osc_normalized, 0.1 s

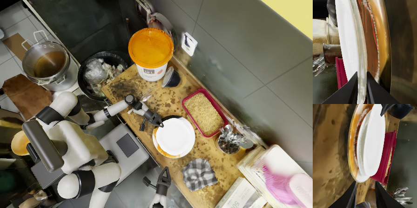R 243 -343 94, 74 53 -41, 34 24 91, 23. L 387 -136 39, 21 -93 -31, -8 30 -95, 11. Camera 253 -237 1101, 18 21 -96, 77 -63 1

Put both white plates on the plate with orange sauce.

[0.000, 0.000, 0.000, 0.000, 0.000, 0.000, 0.47, -0.003, 0.005, -0.006, 0.002, 0.004, 0.003, 0.24]
